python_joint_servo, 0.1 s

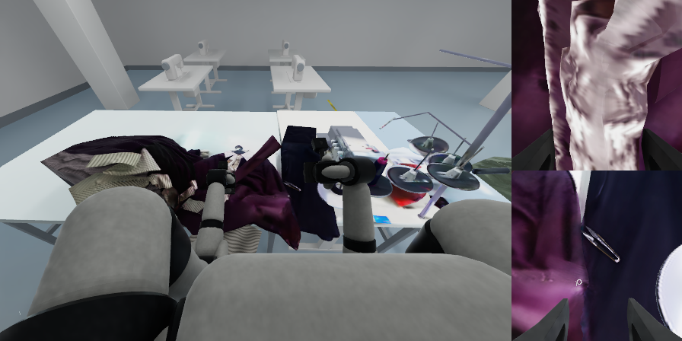R joints 15 5 -7 -149 18 89 19, 489 -143 276, 70 6 -71, 7 -100 -1, 37. L joints 5 -1 1 -104 -1 69 5, 557 207 94, 51 9 -86, 8 -100 -6, 54. Torso joints 652. Base. Camera 64 57 706, 71 0 -70, 0 -100 0
right.servo_j([0.257, 0.084, -0.114, -2.603, 0.320, 1.559, 0.336])
right.gripper.move(0.037)
left.servo_j([0.095, -0.011, 0.013, -1.821, -0.014, 1.197, 0.092])
left.gripper.move(0.054)
torso.move(0.652)
base.move(0.000, 0.000, 0.000)

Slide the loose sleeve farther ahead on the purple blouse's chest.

right.gripper.move(0.036)
left.servo_j([0.097, -0.051, 0.026, -1.789, -0.023, 1.177, 0.118])
left.gripper.move(0.013)
